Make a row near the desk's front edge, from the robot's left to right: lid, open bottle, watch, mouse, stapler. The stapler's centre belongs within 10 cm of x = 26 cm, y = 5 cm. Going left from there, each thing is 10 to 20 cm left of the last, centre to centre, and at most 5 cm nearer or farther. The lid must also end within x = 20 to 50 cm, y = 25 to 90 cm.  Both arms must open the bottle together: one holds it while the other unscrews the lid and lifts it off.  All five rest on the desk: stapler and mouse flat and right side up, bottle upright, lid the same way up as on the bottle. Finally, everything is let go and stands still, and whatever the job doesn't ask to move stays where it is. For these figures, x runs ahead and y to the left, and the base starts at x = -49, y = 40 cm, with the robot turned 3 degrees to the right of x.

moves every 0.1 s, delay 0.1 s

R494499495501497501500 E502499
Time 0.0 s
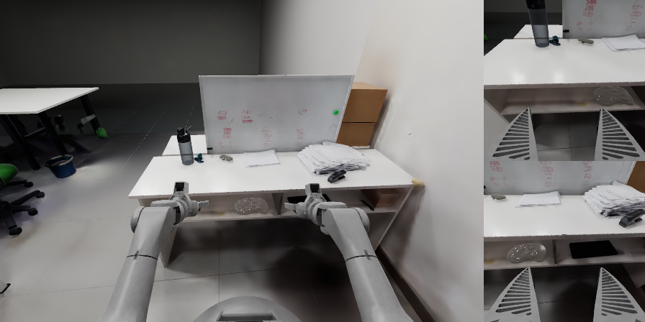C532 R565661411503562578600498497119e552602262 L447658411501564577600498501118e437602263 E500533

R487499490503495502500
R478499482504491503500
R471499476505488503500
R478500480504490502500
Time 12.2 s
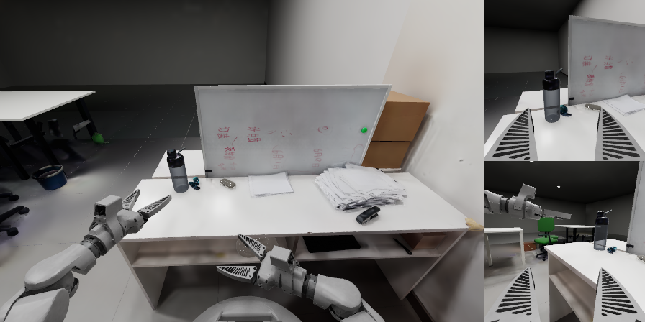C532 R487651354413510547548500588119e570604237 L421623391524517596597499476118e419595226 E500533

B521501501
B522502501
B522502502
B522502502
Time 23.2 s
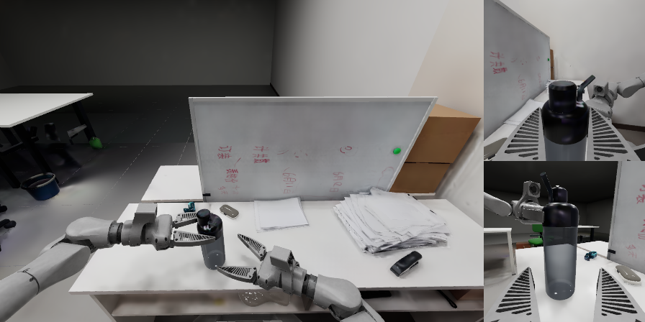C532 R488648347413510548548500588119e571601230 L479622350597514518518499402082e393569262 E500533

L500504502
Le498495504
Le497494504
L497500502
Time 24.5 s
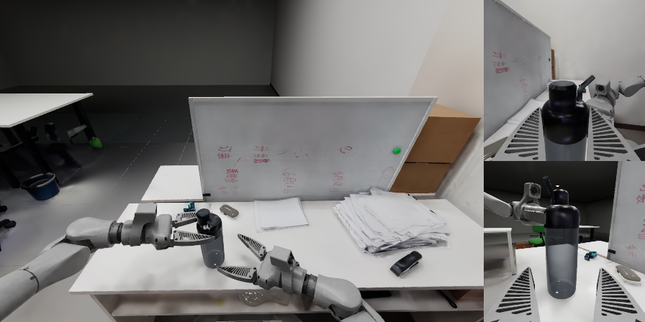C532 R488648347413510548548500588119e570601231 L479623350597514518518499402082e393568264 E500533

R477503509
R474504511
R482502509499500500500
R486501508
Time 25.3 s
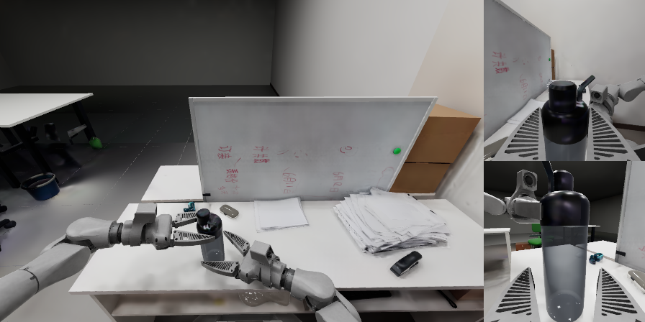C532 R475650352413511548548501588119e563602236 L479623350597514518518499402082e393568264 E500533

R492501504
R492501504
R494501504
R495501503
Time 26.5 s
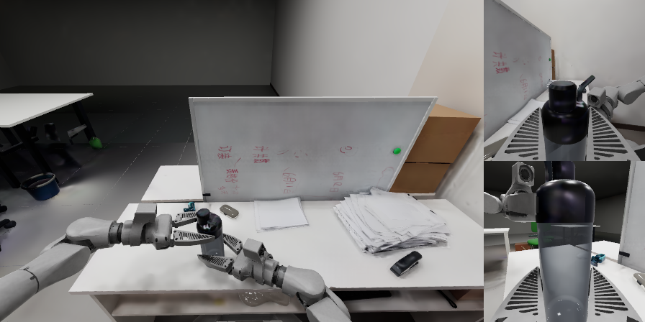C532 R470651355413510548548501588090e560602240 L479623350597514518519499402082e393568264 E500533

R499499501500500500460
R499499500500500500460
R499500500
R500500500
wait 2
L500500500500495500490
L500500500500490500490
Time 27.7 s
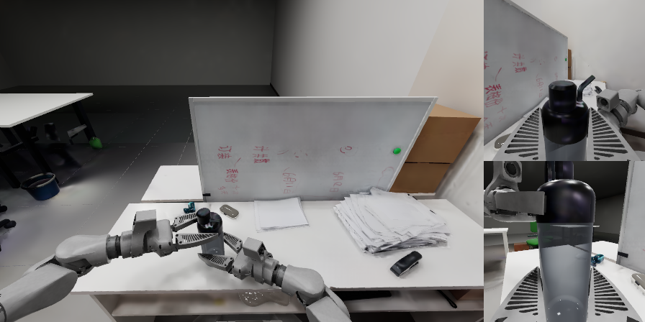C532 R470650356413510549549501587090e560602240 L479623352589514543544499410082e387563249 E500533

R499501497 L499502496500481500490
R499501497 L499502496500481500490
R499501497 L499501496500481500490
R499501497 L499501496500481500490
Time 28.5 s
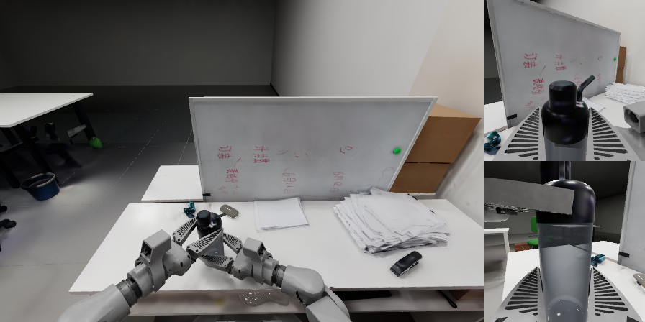C532 R470650355413510548548501588090e560602240 L478623353555514582583500444082e388563229 E500533

L499500499499480500490
L500500499500481500490
L500499499501481500490
L500499501500481500490
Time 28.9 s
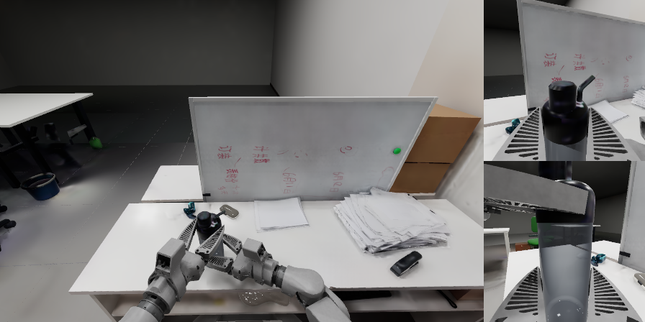C532 R470651355413511548548501588090e560602240 L477623353527514595596500473082e399575219 E500533

L500499501500481500490
L499499501500480500490
L499499501500483500490
L500500501500485500490
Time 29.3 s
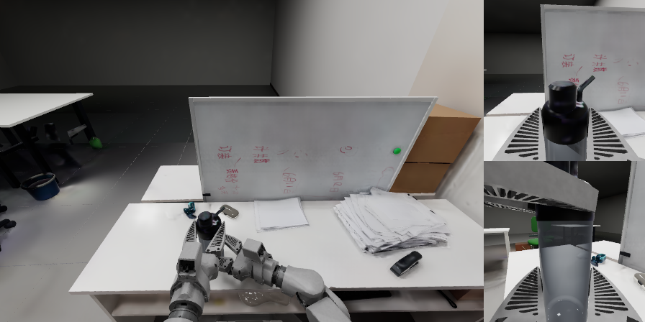C532 R470651355413511548548501588090e560602240 L477623354503514599600499497082e412585215 E500533

L500499501500492500490
L501498501
L500496500e508500490
L500494500e509499488
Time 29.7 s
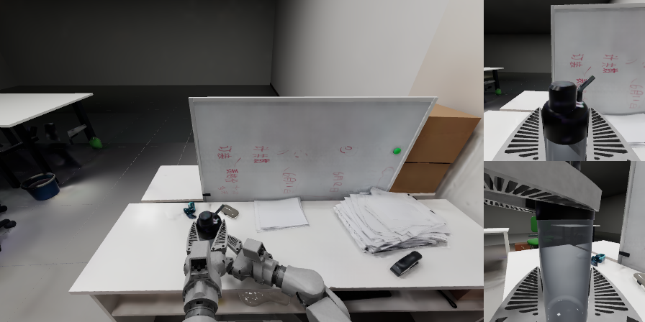C532 R470651355413511548549501587090e560602240 L477622355494514599600498506082e420590213 E500533

L500497498
L500499498
hold
hold
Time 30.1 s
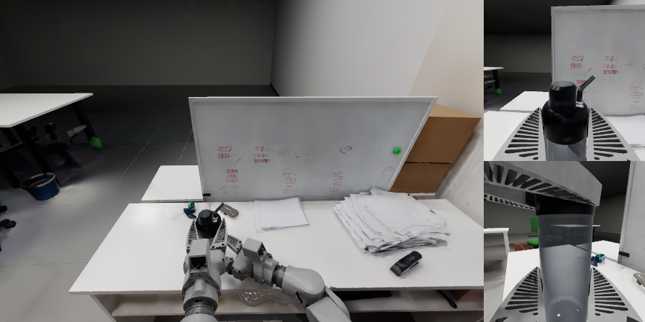C532 R470651355413511548548501588090e560602240 L476621355493514599600498507082e422590211 E500533

hold
hold
hold
L499492499
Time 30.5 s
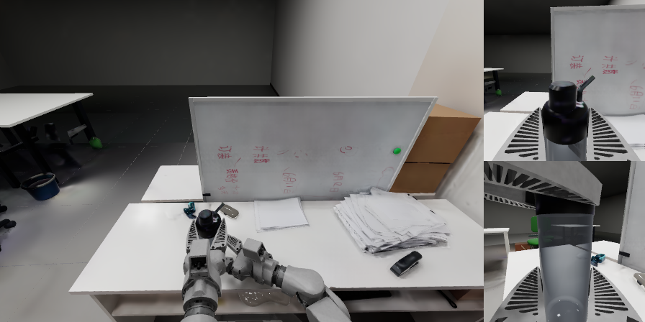C532 R470651355413511548548501588090e560602240 L476621354494514599600499507082e421589211 E500533

L497484498
L484481493500501501490
L474483488
L482492489
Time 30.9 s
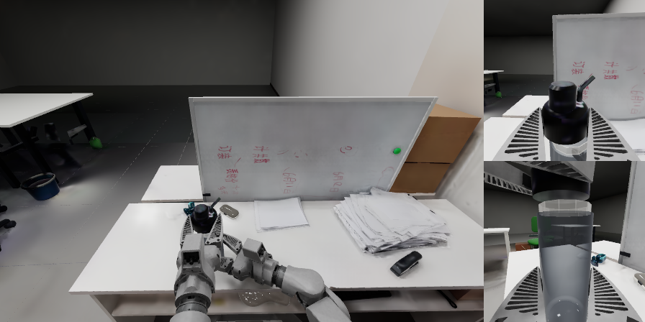C532 R470651355413511547548501588090e560602240 L472614353494513599600500506082e418586208 E500533

L481500488499502499490
L471502486
L468502482e478470482
L481503487e488480487
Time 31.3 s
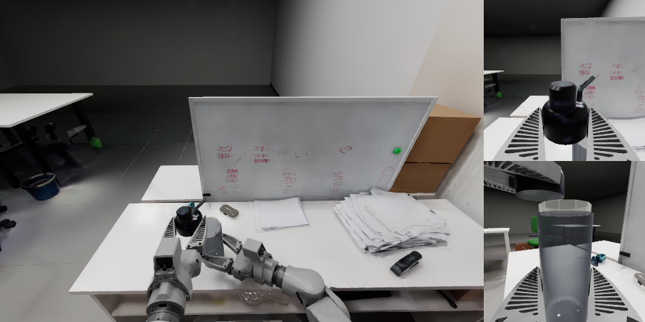C532 R470651355413511548548501588090e560602240 L462612349496513599600500504082e410578204 E500533

R500500501500500500530 L481510489499501500490
R500500500500500500530 L473514491500502500490
R500500500500500500527 L470517490
R500501500500500500506 L476524494
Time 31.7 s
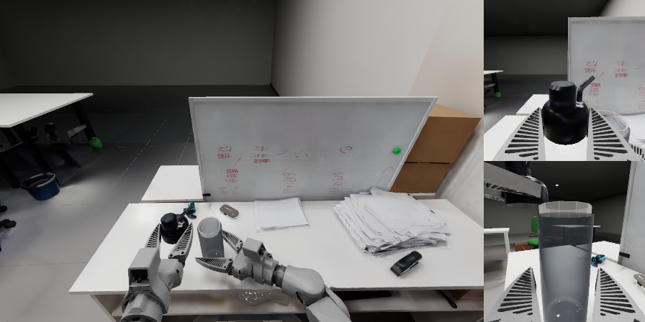C532 R470650355413510548548501588116e560602240 L452616345498513599600500502082e405571200 E500533

L481531499500501499490
L483529503
R503500498 L484528506500501500490
R506499496 L485530508
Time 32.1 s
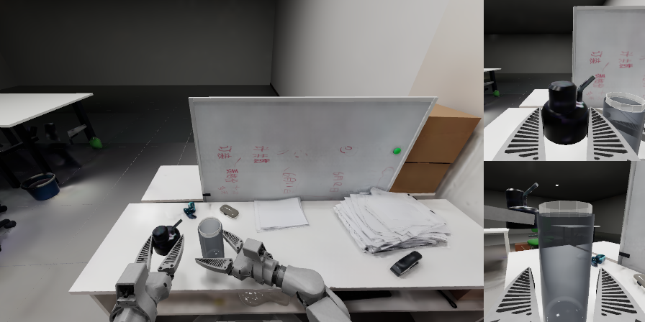C532 R470650355413510548548501588118e560602240 L445628344500514599600500500082e403571202 E500533

R509500494 L485532509501501499490e509516510
R508502496 L489519507e508512506
R512502493 L489519507
R519500490 L489526508501500500490
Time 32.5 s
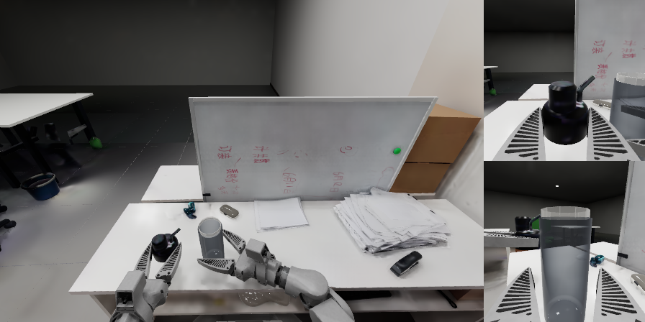C532 R472649354413510548548501588118e562602238 L441639346502514599600500498082e405576206 E500533

R519502489 L490527508
R524501487 L491524507
R531499484 L493525506501500499490
R528501485 L493521505
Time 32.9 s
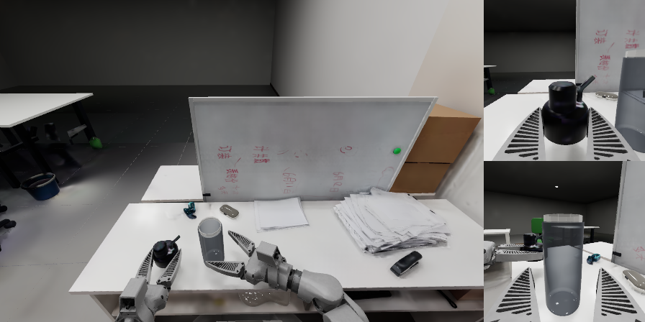C532 R481648350413510548548501588118e567602234 L439651348503514599600500497082e409581211 E500533

R528502485499499496481 L494518505
R533500486500498494481 L496519504
R527501487499498495492 L496515504
R527503488499496491482 L496511504
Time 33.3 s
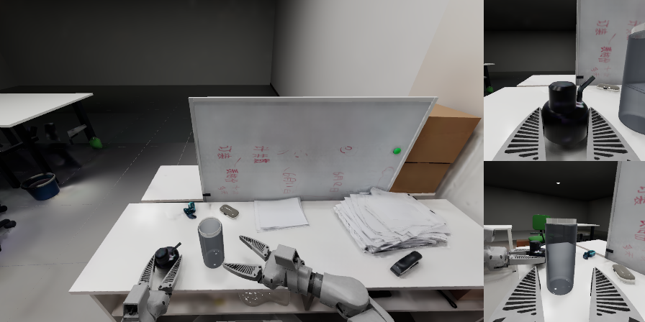C532 R493647346413513547547498588098e575600228 L438660348504514599600500496082e412586216 E500533

R533502488499495487481 L497511503
R532503490499495487491 L497509502
R532505489498495487482 L497506503
R536505491499495485481 L497505502
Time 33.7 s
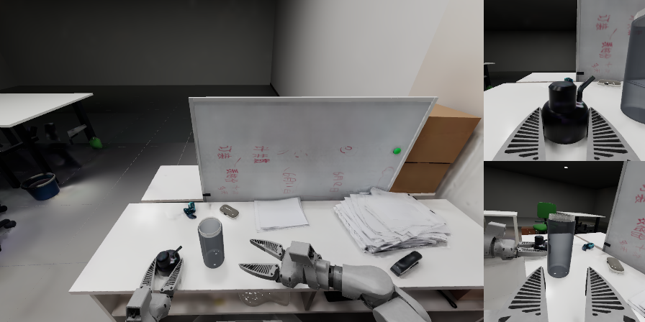C532 R505646343413526542542493591073e585597226 L438665349504514599600500496082e415589219 E500533

R533505492499495486492 L497503502
R533506494499495486500 L497500502501500499539
R537506496499495485500 L497499502500500499539
R534505497499495487500 L498499501500499500534
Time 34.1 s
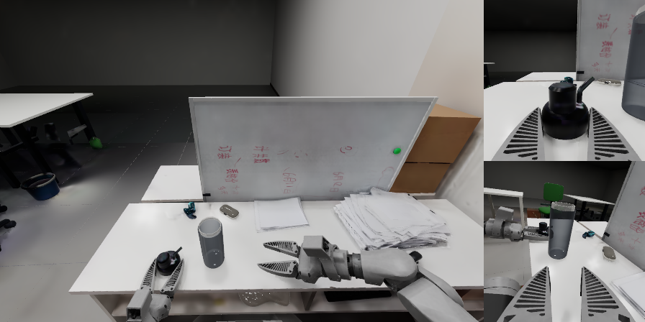C532 R518646342417542536534486593058e596593226 L438666349504514599600500496098e416590221 E500533

R534505498499495486500 L497500500500499500509
R538504500500495485500 L498501499
R535502501500496486500
R535503500499496486500 L499496500
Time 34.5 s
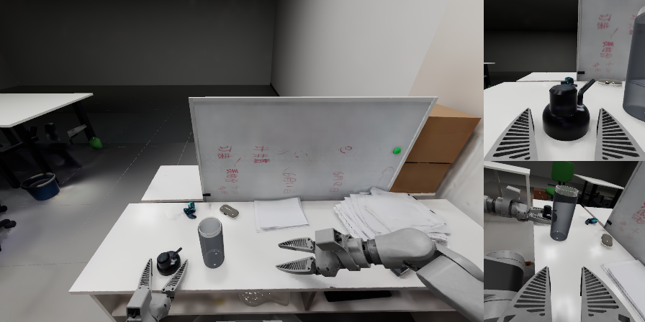C532 R532647341424557531525482595058e605588230 L437666349504514599600500496118e416590221 E500533

R538502501499495485500 L499492500
R536502502500495487500e528478514 L499493499
R537501502500495487500e529474513 L497488499
R540502501500495485500 L497482500
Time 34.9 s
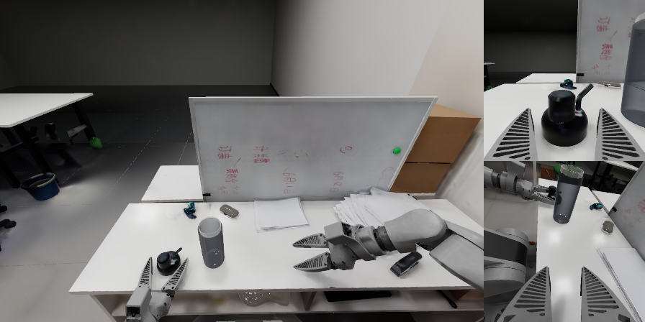C532 R547648341435571525513479597058e615581235 L438662350504513599600499496118e414588219 E500533

R535501501500496487500 L498482499
R536501501500496487500 L499479498
R538501502499495486500e523470514 L498475499e491486482
R535500503500496487500e522469515 L499476499e492486483
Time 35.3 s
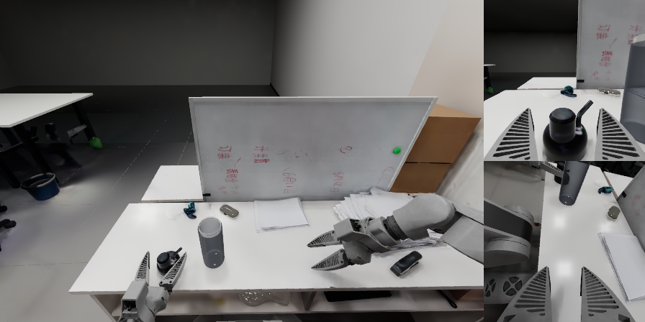C532 R559648341445581521505478597058e621574239 L437654350504513599600499497118e410584215 E500533

R524500502500498491500 L501487497
R518501500499498493500 L500492498
R518501499499498493500 L498492499
R519500501500498493500 L498492500
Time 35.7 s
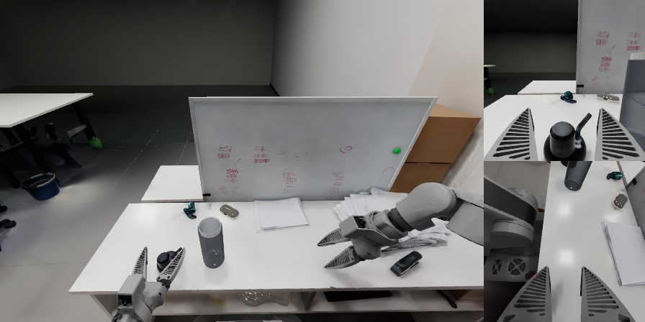C532 R568648342455587518498478598058e627566243 L438648349504513599600499496118e408581210 E500533

R517501501500498494500 L498494500
R514501502500499495500 L498496500
R512500502501499496500 L498496500
R511501501500499496500 L497497500
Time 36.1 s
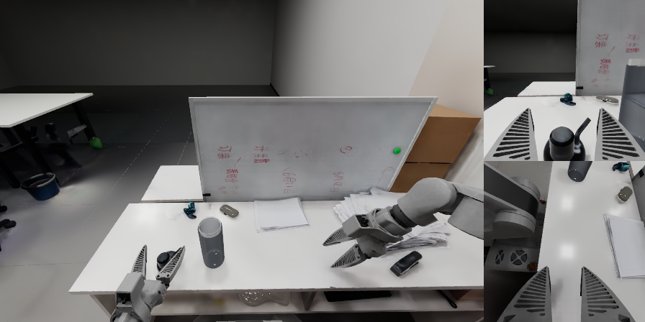C532 R572647342459589518495478597058e628563244 L438646349504513599600499496118e407579209 E500533

R510502499500499497500 L497497500
R510501501500499497500 L497498500
R509501500500499497500 L497497501
R509501500500499496500 L497497501
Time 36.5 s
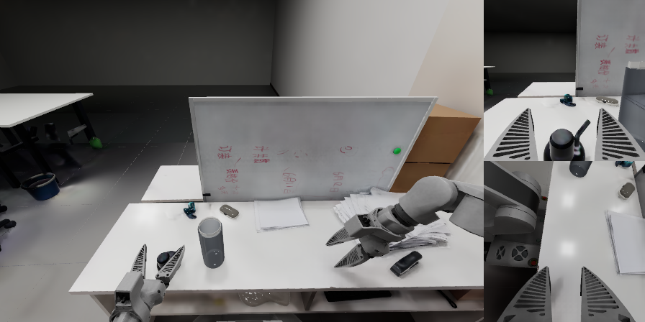C532 R575648342461591517493479597058e629562245 L438645349504513599600499496118e407579209 E500533

R507500501 L497498500
R505500501 L497500500
R504501500 L497500500
R504501500 L497500501
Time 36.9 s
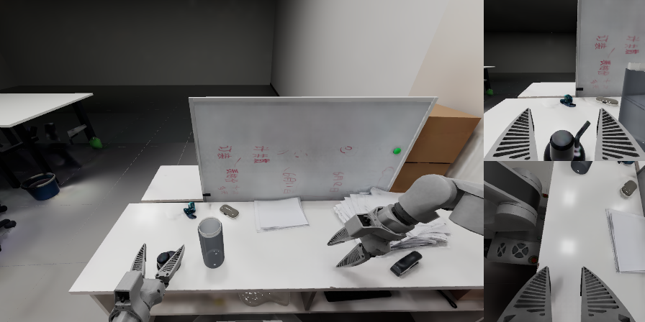C532 R576647342463591517492479597058e629562245 L438644349504514599600499496118e406578209 E500533

R504501500 L497500501
R503501500
hold
hold
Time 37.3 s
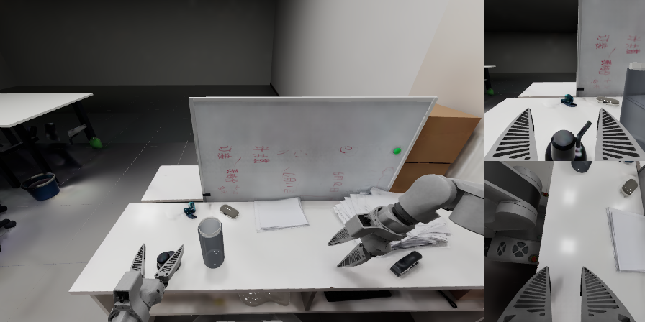C532 R576648342464592517492479597058e629561245 L437644349504514599600499496118e406578209 E500533

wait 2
R507500500500499498500 L500494503497499500489
R513500500500498496500 L500489505495498499488
R522500500500497493500 L504492514491498499480
R528499501500496491500 L504498522489497499487
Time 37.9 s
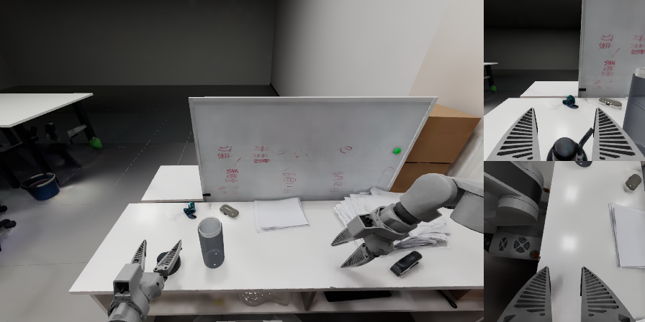C532 R581648342468593516489479597058e630560246 L437642352501519598600498499103e404576209 E500533

R533499501500496489500 L505501527488497499484
R536498501500495488500 L504504531488497499490
R523499500500497492500e500499503 L504500522493499500495
R523499501500497492500e500501503 L503499522494498500500
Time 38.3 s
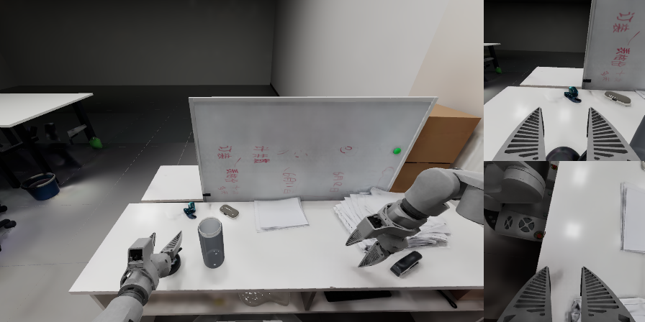C532 R595648342483597514481482596058e632555248 L438644362497536593600497504082e401577215 E500533

R528498502500496490500 L502504526491497499500
R524498502500496491500 L503500524493498499500
R526499501499496491500 L502498526493497499500e508516524
R533499501499496489500e501498503 L502502529490496499500e512520532
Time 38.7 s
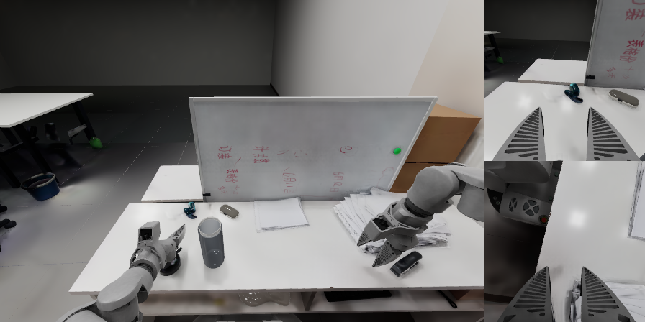C532 R605648343493599514475485596058e632553249 L438647369494547588600497508082e402580222 E500533

R527497503500496491500e499503501 L503498526493497499500
R522498502500496492500 L503496529493497499500
R530499501500496490500 L504501532489496498500
R525498502500497492500 L504498529492497499500
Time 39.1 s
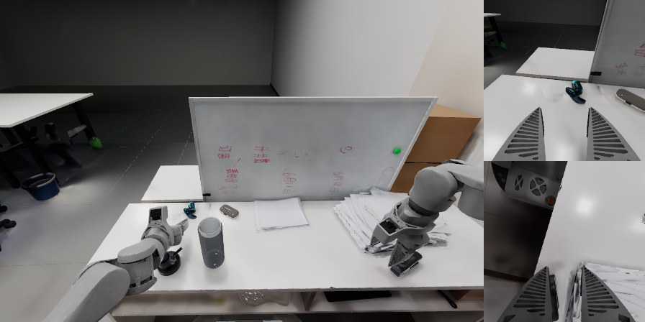C532 R617647343507599513468490594058e632552250 L438649378491560580599496514082e406587235 E500533

R525501500499496492500 L507496532492497499500
R529501501500495490500e499505500 L510501532489496498500
R524498504500497492500e497509499 L511496531492497498500e534512548
R514503499499498495500 L511496527493498498500e535509541
